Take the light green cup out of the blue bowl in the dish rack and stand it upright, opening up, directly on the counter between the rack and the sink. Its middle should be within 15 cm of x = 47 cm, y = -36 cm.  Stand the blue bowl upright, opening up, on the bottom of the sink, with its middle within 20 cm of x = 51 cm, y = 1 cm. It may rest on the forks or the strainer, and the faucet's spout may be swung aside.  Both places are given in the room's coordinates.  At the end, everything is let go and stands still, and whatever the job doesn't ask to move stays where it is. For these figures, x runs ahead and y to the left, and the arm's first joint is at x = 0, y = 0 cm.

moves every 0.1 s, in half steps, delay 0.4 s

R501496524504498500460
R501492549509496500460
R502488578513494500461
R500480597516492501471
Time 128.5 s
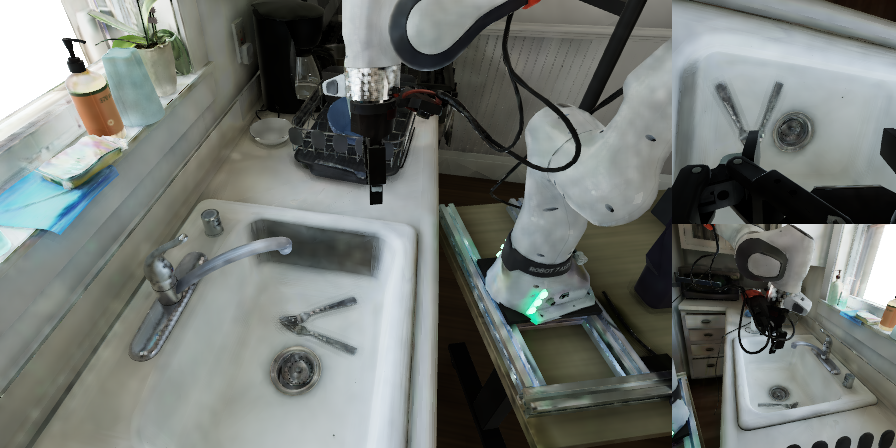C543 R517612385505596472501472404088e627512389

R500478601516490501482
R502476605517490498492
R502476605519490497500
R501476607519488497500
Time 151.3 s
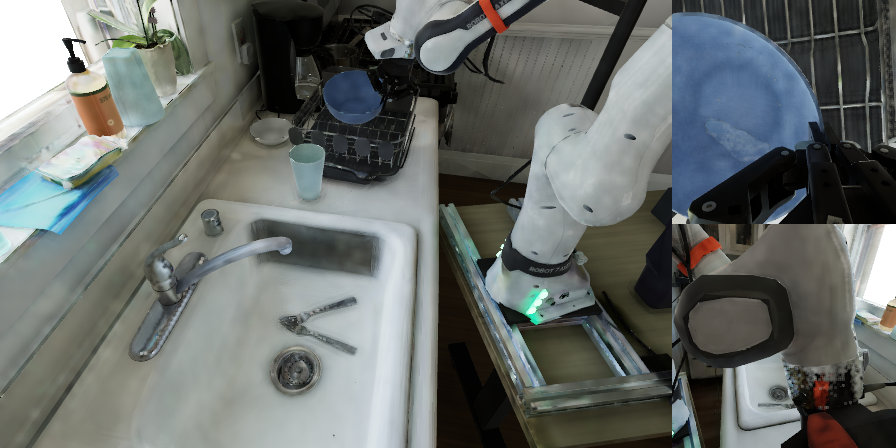C543 R530615487485594532591526468004e620511394

R527496491503508496496
R524498494503508496496
R521496498504508495496
R517496498504506498496
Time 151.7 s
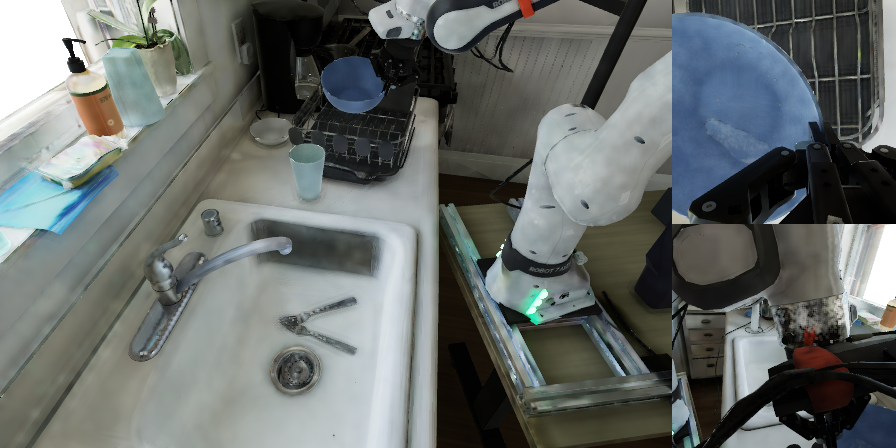C543 R529605479482593531591528470004e632514389

R512496498
R507496496
hold
hold
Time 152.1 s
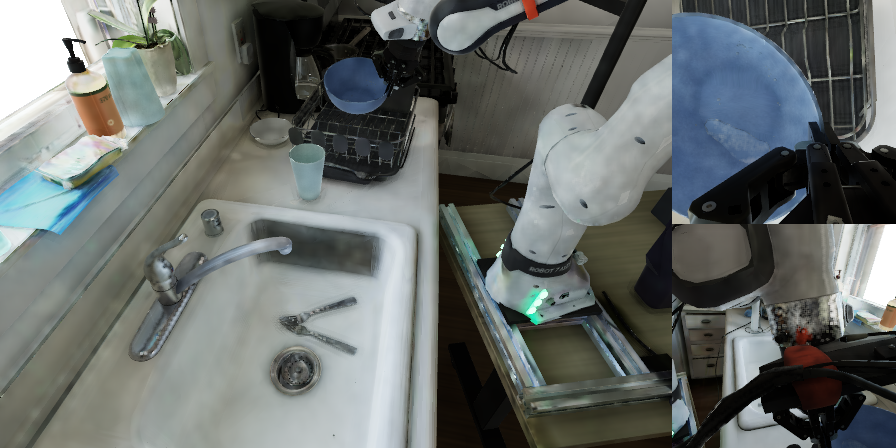C543 R531605478484593532591527468004e634515388

hold
hold
hold
hold
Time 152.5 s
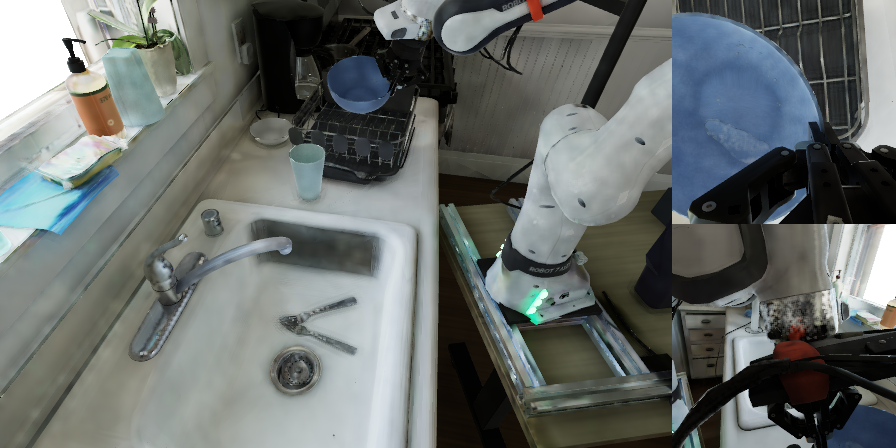C543 R533604478484593533590527467004e635515387

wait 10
R494500476496498500496
R490498449491498500496
R486498420487498500496
R483494398484498504496
R486492404485498506496
R491492399483498506496
R493492395481498507496
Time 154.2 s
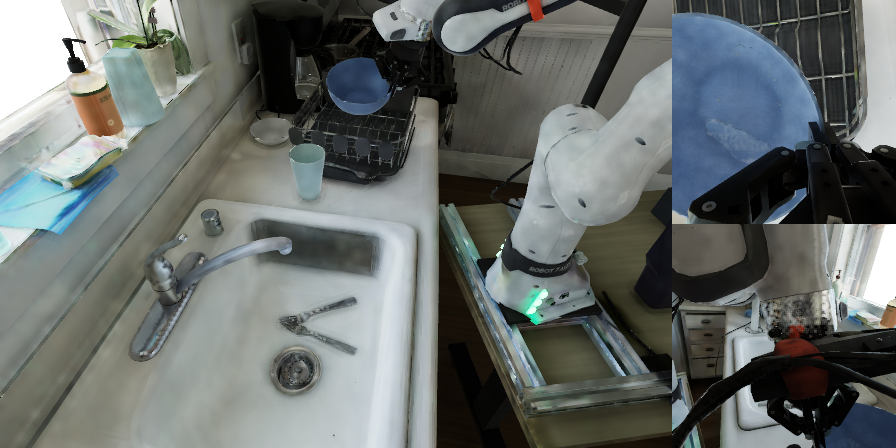C543 R532605475485594531591525467004e636516386

R493492404481498507496
R492490401481498507496
R489490395481498507496
R491492404483500506496
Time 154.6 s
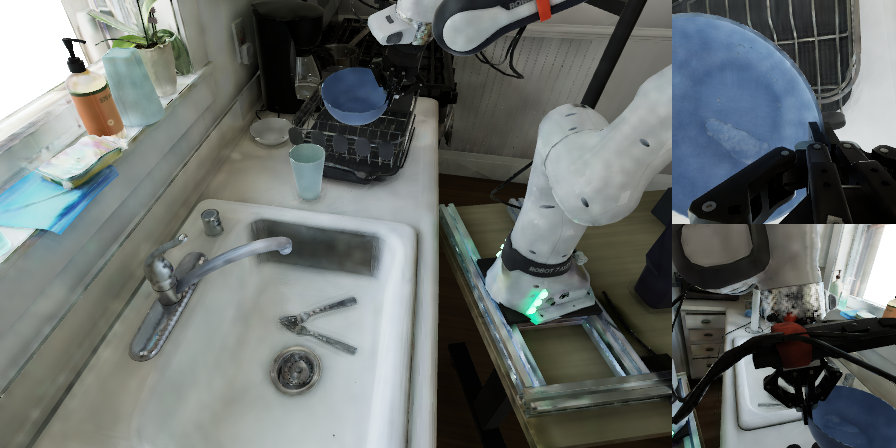C543 R530605463486596526592523467004e639518385

R489492400483500506496
R490494397483500506496
R492494405485498506496
R490492402487498505496
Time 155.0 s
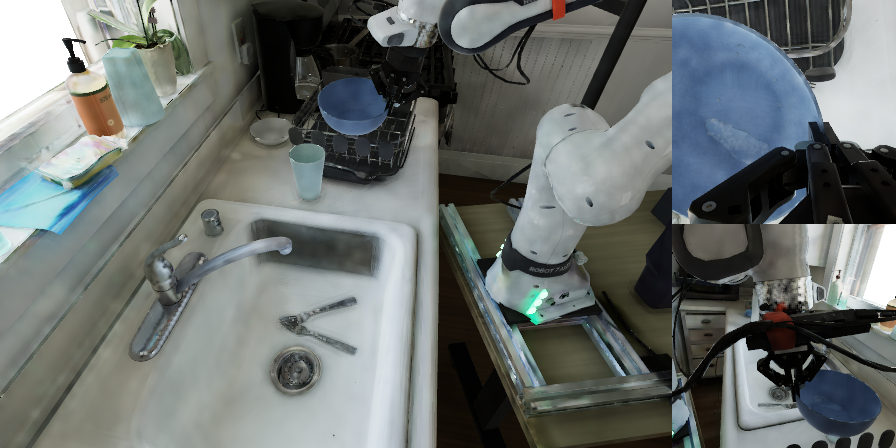C543 R528604451484597518592521467004e644521385

R490492397487498505496
R490492406487500505496
R489494404488500504496
R489494400489500506496
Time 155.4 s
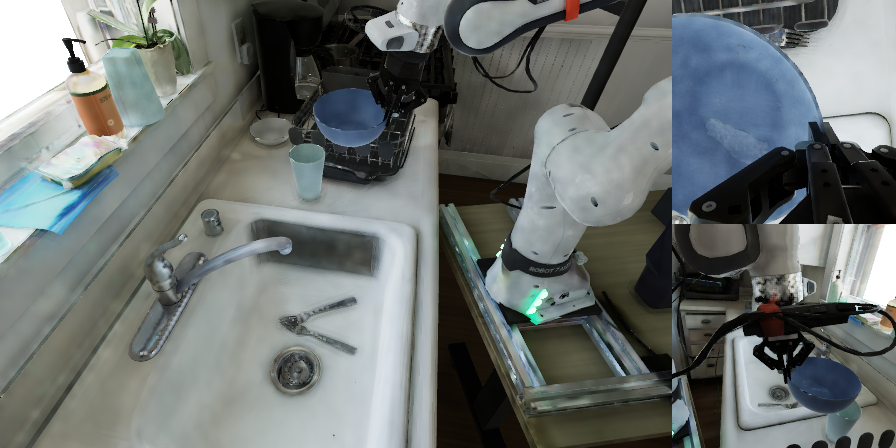C543 R526604438483598512592520466004e648523385

R489494409491500505496
R489494404491500505496
R488496403493500504496
R490496411493502504496
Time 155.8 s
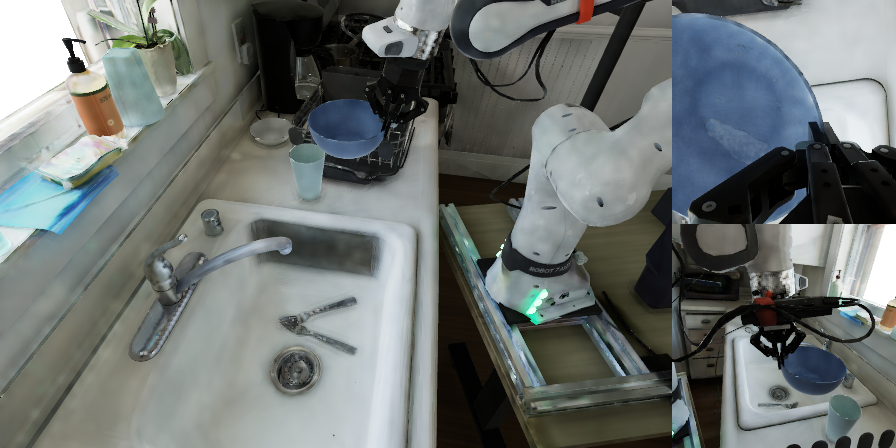C543 R524603426483598508592519466004e650525386

R488496407495502503496e510512524
R488496403495502503496e505508527
R488496412495500503496
R488496407
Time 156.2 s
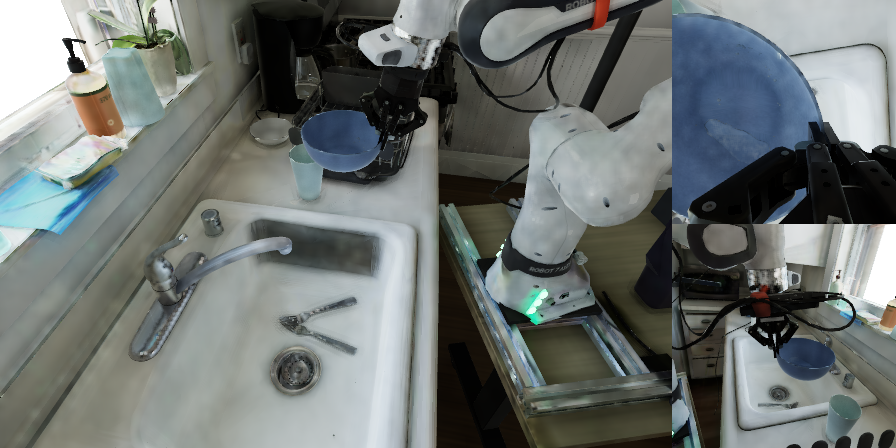C543 R521603414482598506592519466004e651526388

R487496405
R487496414
R484498412
R480500409
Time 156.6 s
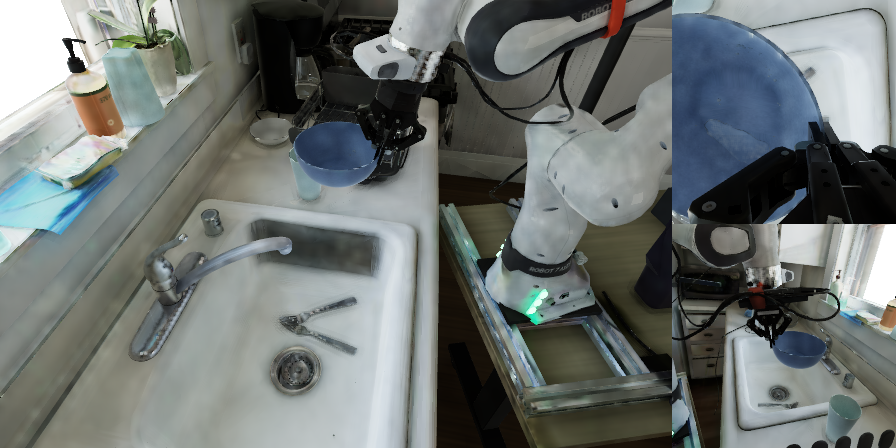C543 R519603401481598506592520466004e650526391

R477502417
R473500413
R470498407
R470496416
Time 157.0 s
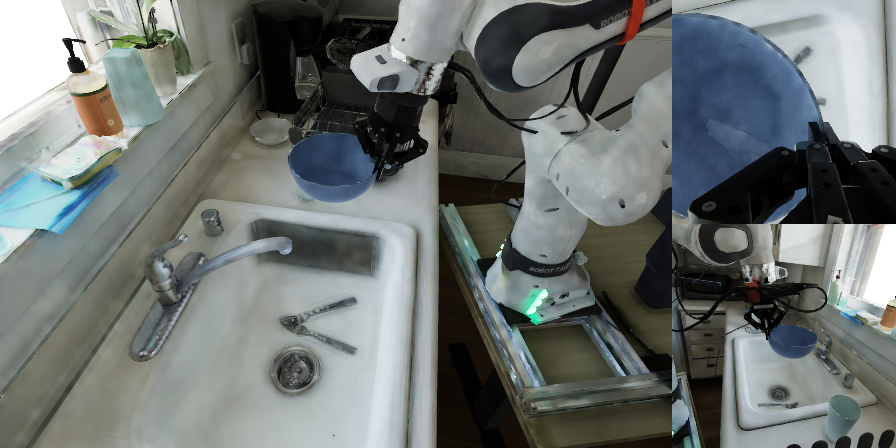C543 R517603389481598505592520467004e649525393

R468494411
R466494407
R468494415
R467496409
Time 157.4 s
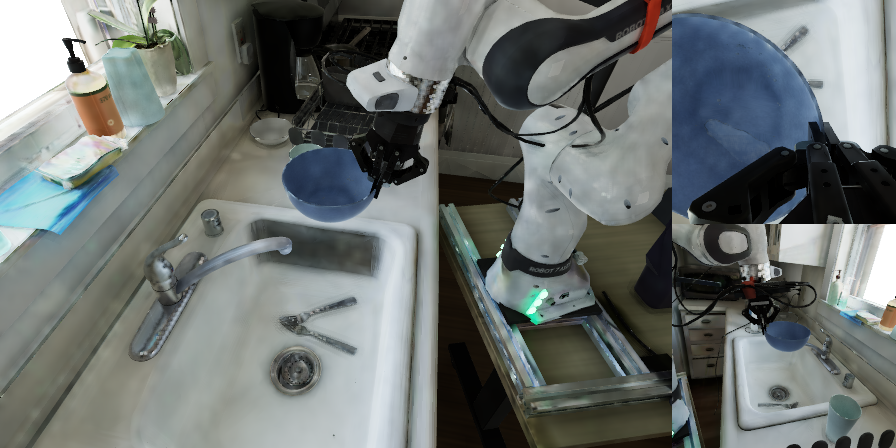C543 R515603377481598505592520467004e646523394

R465496406
R467496414
R467496409
R467498405
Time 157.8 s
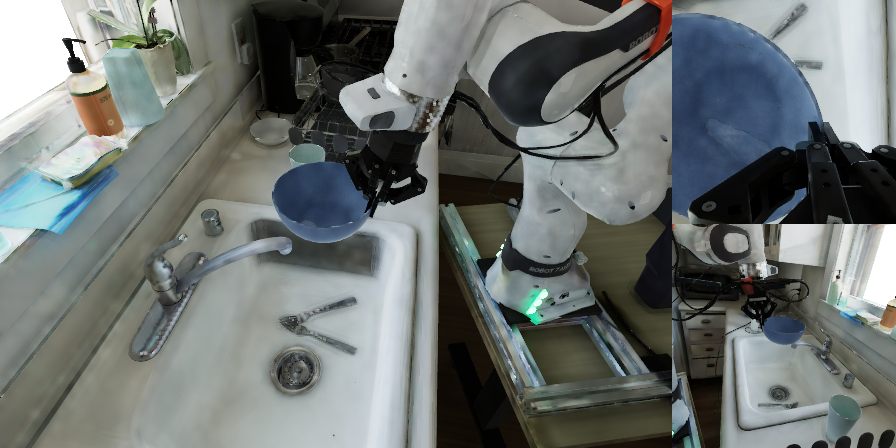C543 R513603366480598505592520467004e640519393

R468498413
R466506407
R464510404495504498496
R467512414495504498496
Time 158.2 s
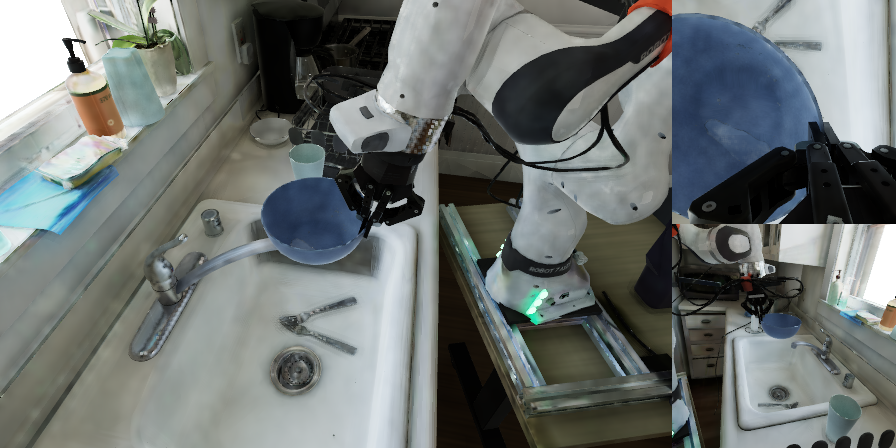C543 R510603354480598505592521467004e633515391

R464522413
R461532412
R463532420
R462544423
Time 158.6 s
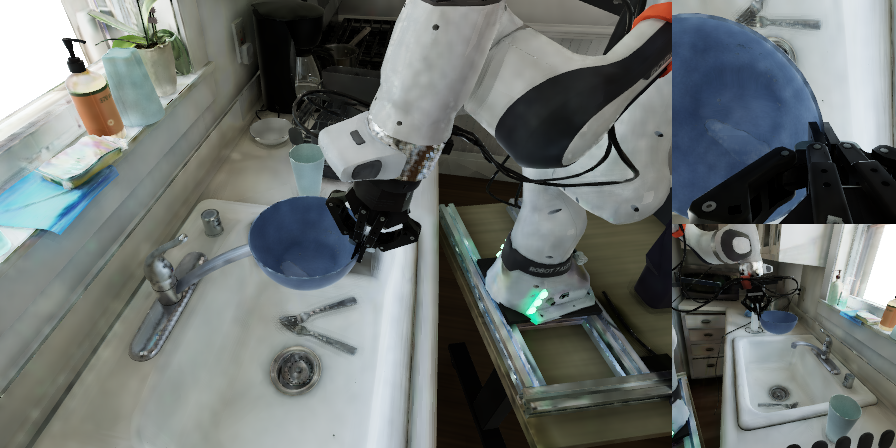C543 R507604342480598505592521467004e625512388

R461554428
R463550438
R462562448
R458570454
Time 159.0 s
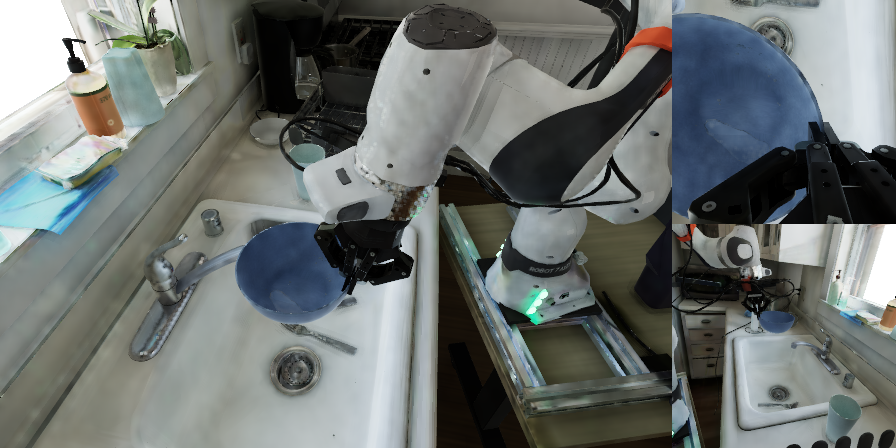C543 R503609331480598505592520466004e616509383

R461564464
R461574473
R458580479
R461572486
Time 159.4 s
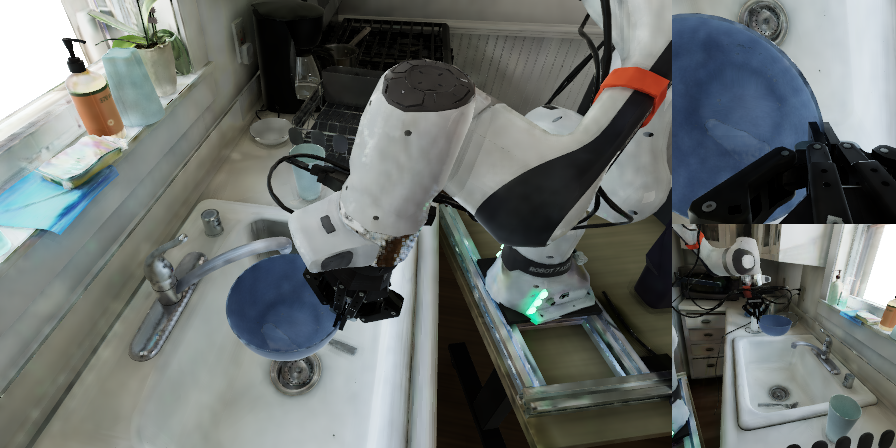C543 R500617323481598504592519466004e605507379

R461578491
R461582495
R464572496
R465578498
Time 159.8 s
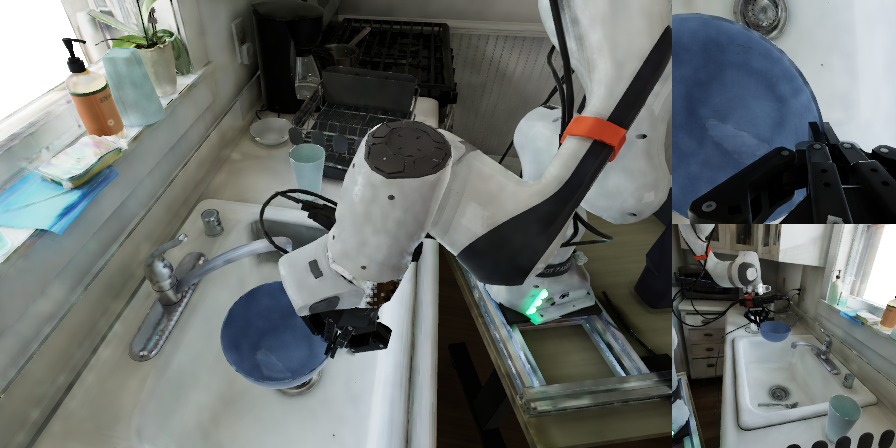C543 R497629319482598504592519466004e595507374

R464582496
R467574497
R465580498
R462586500
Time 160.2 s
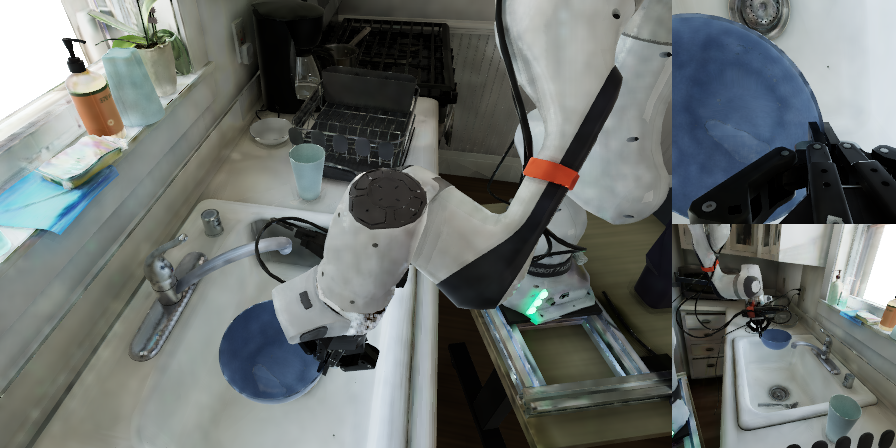C543 R494640319482598504592519466004e584509371

R462576501
R462582501
R462586501
R465578498
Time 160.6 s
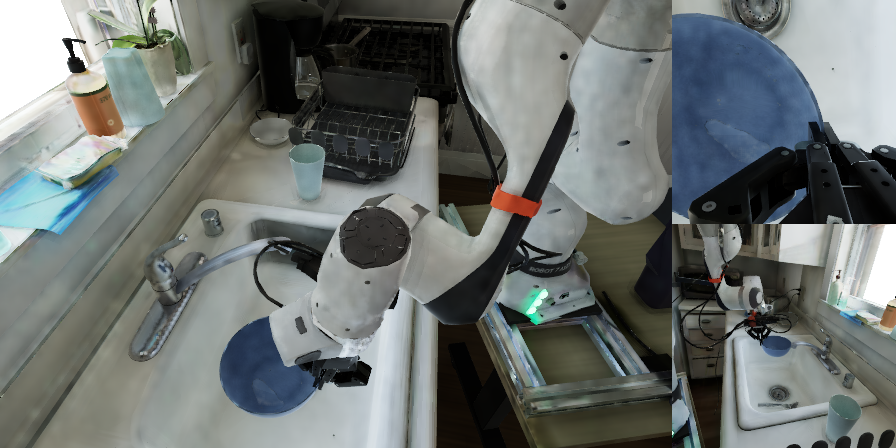C543 R492652318482598504592519466004e573512368

R467584497
R466588495
R467578497
R467584497
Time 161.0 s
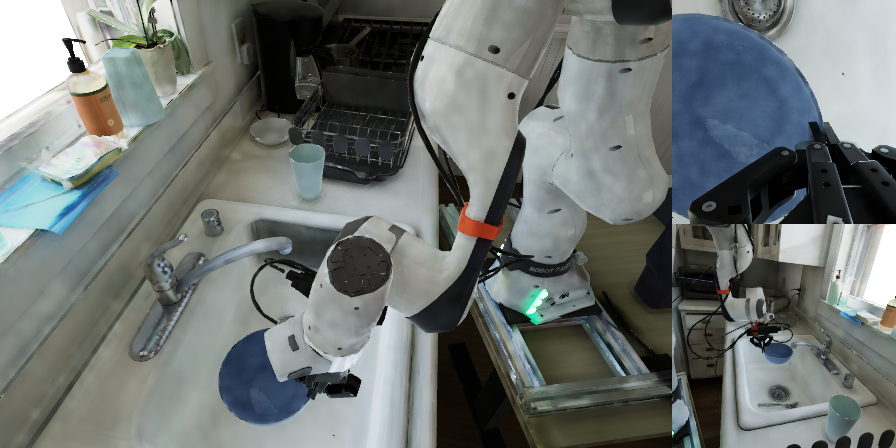C543 R489664320482598504592519466004e562517365

R468586499
R472568499
R474566498
R477560499
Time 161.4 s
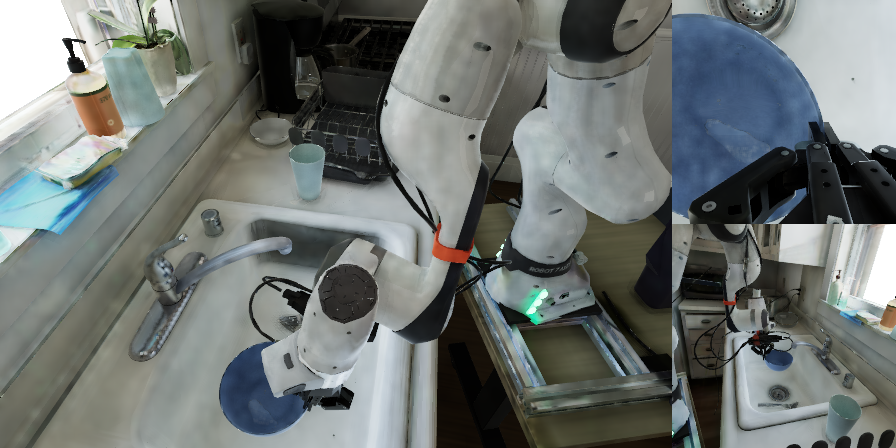C543 R487676320482598504592518466004e553524361

R477554499
R479540499
R482534500
R482528500
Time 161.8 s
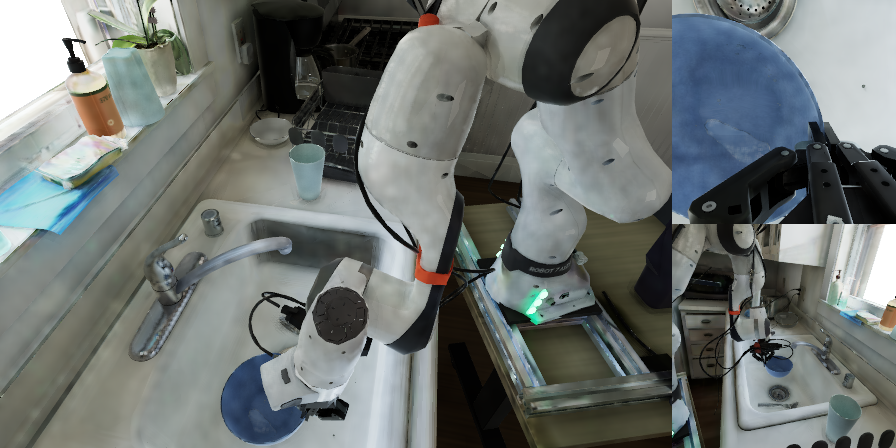C543 R485687320483598504592518465004e546531356

R483524502
R483520502
R485518501
R485518501
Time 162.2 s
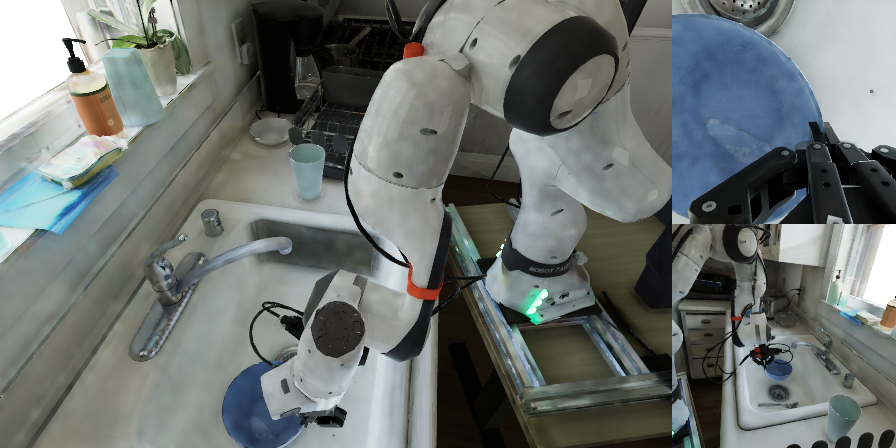C543 R485694319483598504592518465004e543536353

R486518503
R486518503
R486512503
R489510506
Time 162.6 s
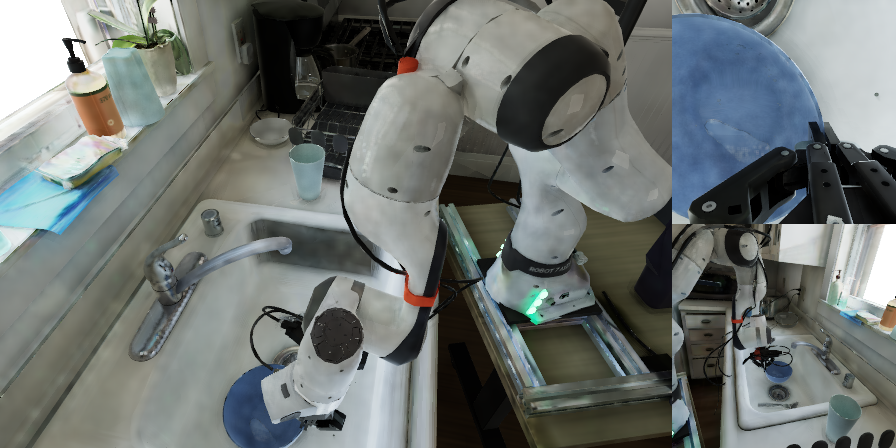C543 R484697319482598504592518465004e541539351

R492510506
R494510505
R494510505
R494510505
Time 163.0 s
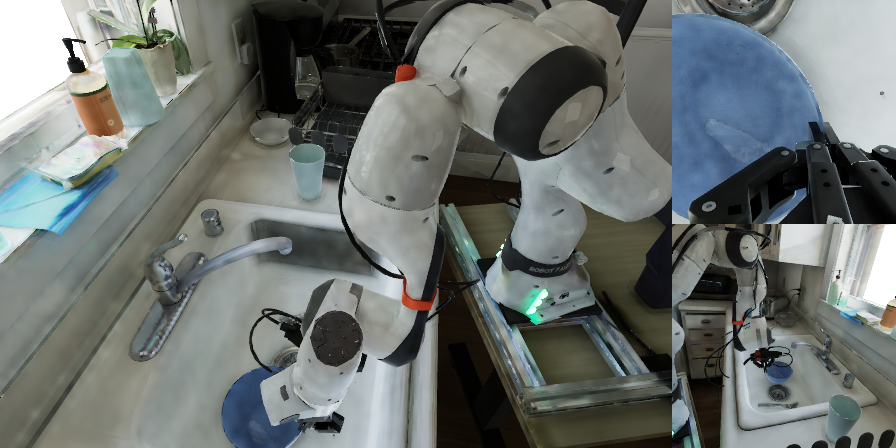C543 R484698319482598503592518465004e541540350

R494510505
R497510506
R500508504
R502508504
R502508504
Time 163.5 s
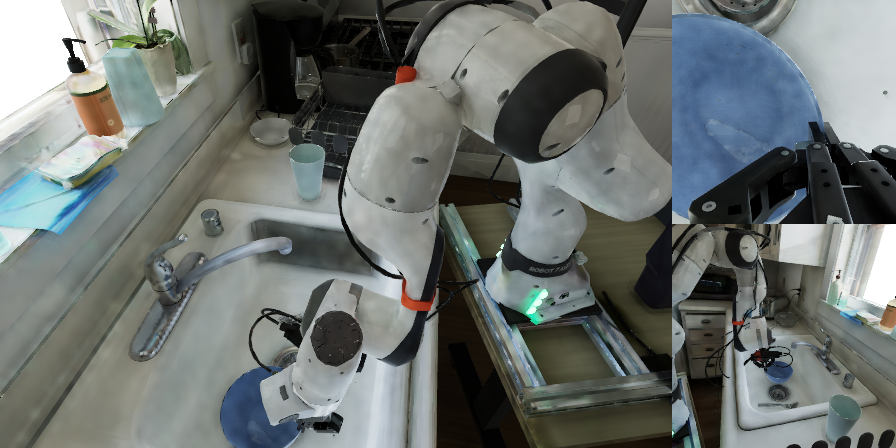C543 R483698319481598503592519465004e541541349

R502508504
R502504504502500499540
R505502504502500499540
R502500504502500499538
R498494501500500500528
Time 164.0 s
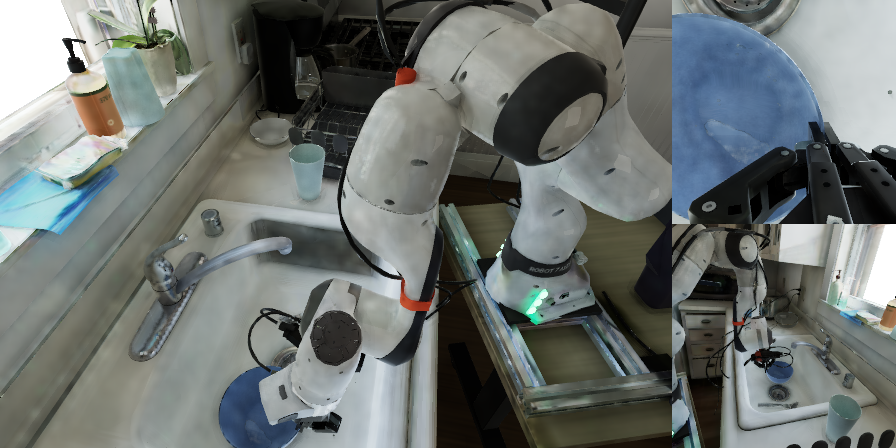C543 R482698319480598503592520465004e541541349

R499464498501500502519
R503438496499500503509
R511398494499500503540
R522360495500500500540
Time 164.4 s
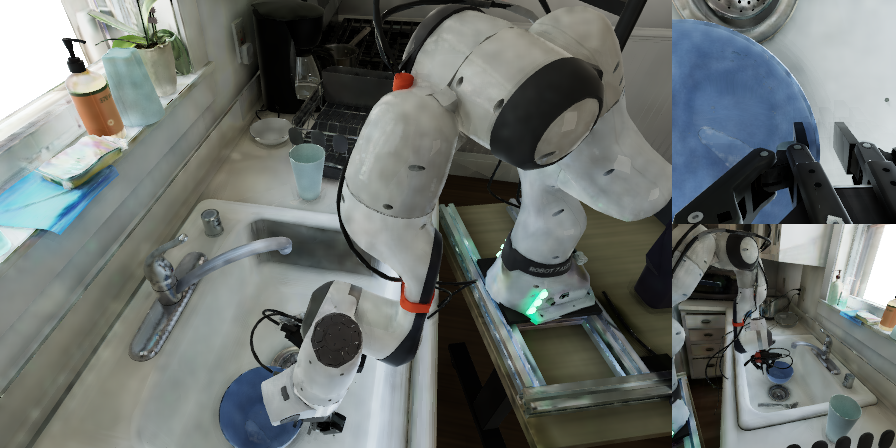C543 R483700320481598504592519465031e540542348

R538332500502500499540
R539360509504498498534
R544354520504498498525
R550354524503498496515
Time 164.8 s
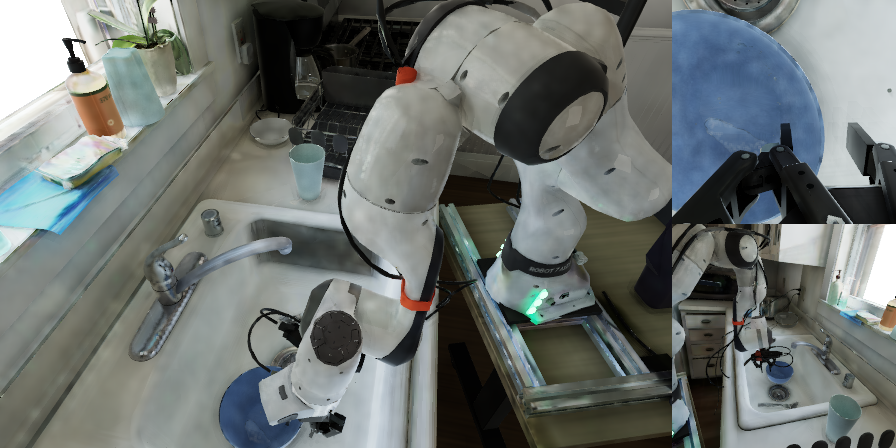C543 R482696318480598503592520465049e542539350

R554342522503498496505
R556330521504496495500
R549366524505496497500
R551368525505494497500
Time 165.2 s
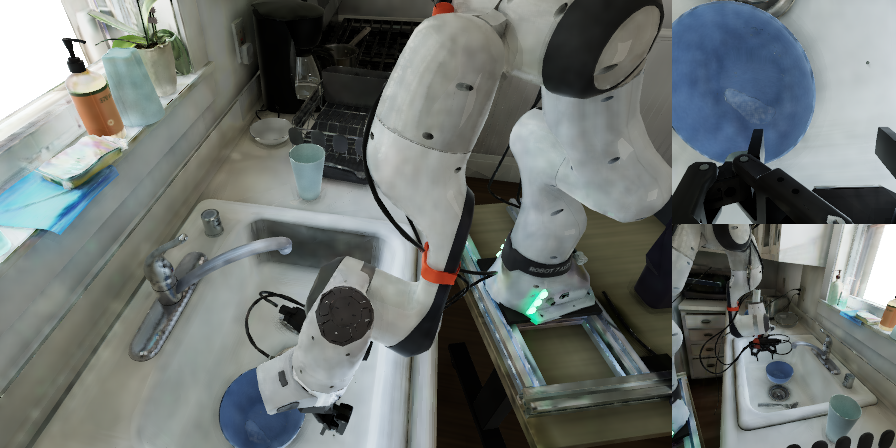C543 R484679315479598502591520464085e551527357

R549386529504494498500
R546394528504496498500
R539420527504496498500
R534446527504496498500
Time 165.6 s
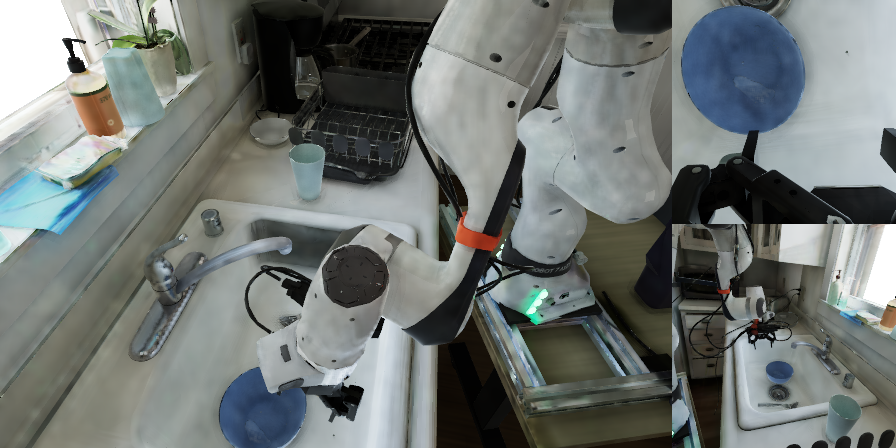C543 R487660314480598502591520463088e564517364

R529468526505496497500
R526482525504496495500
R523486522503496496500
R522484520503496496500
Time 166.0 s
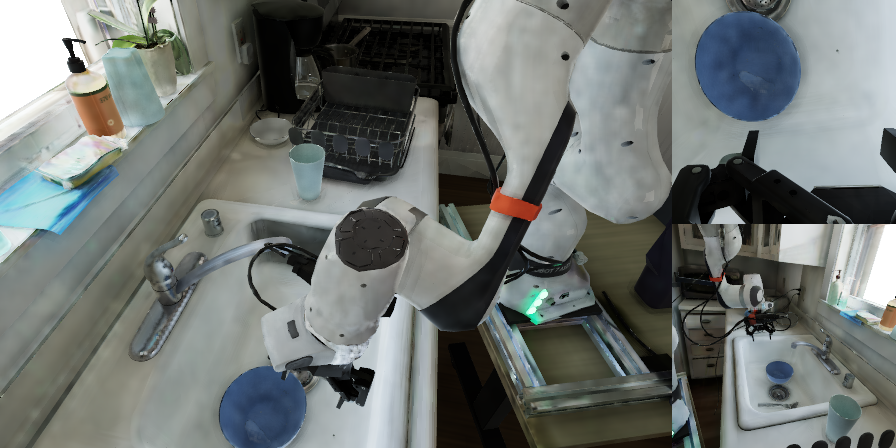C543 R490648314480598502591520463088e574512367

R516484519
R511484512
R508488507
R504496503
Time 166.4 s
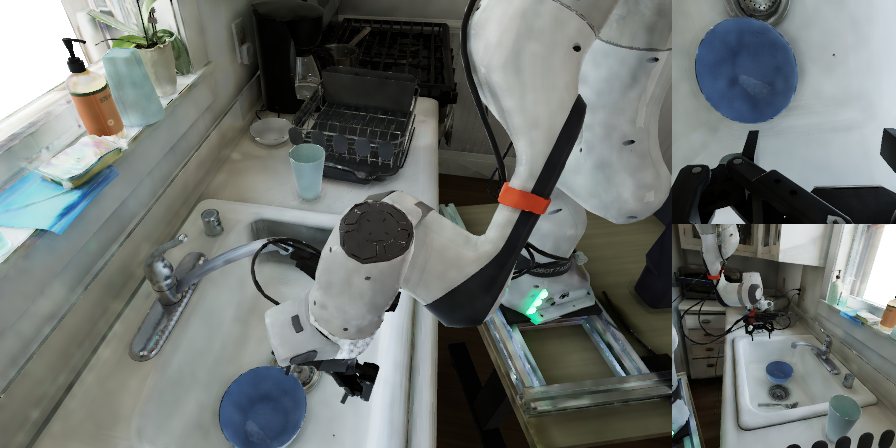C543 R492647315481598503591519463088e577511368

hold
R496504497
R495504496
R495504496
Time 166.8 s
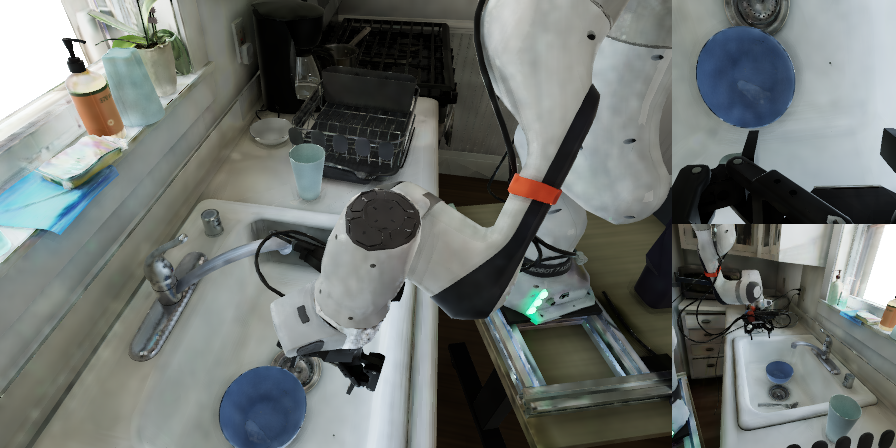C543 R494644317481598504592519465088e580510370

R495504496
R495504496
R495504496
R495504496
R495504496
R495504496
R495502496
R495502496
R496500497
hold
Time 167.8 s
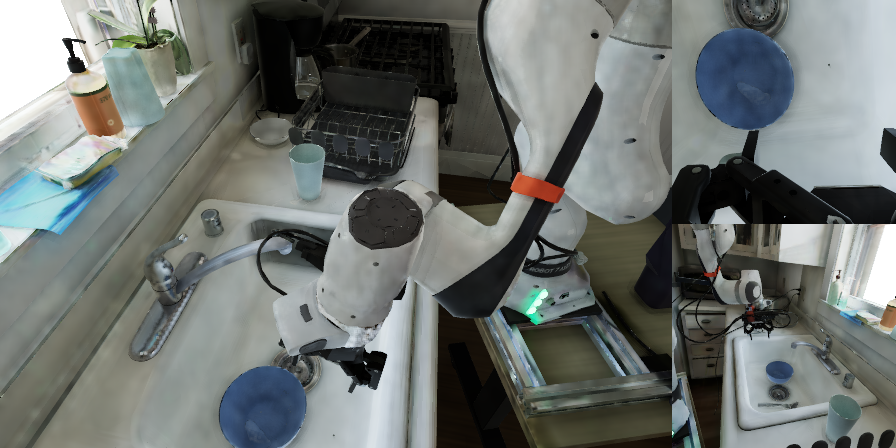C543 R494644318481598504592519465088e581510370

hold
hold
hold
hold
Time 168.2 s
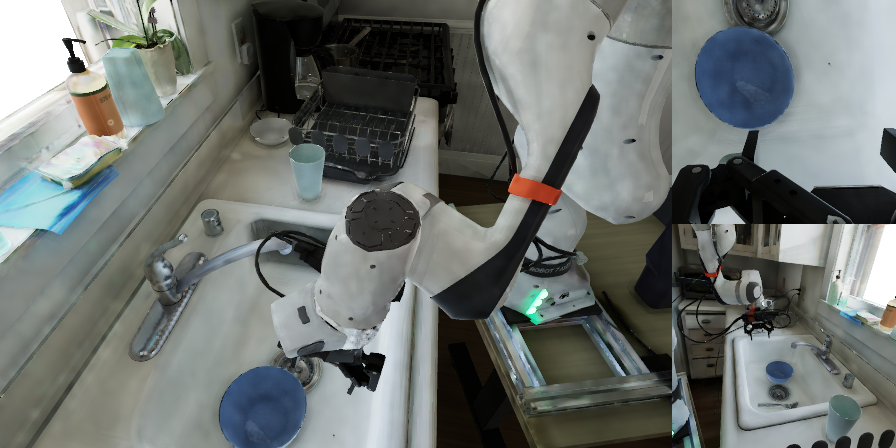C543 R494645317481598504592519465088e580510369

hold
hold
hold
hold
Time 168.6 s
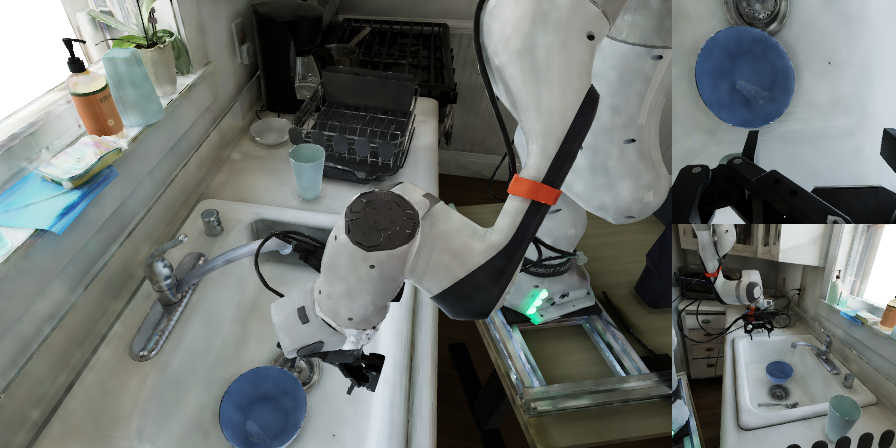C543 R494645317481598504592519465088e580510369

hold
hold
hold
hold
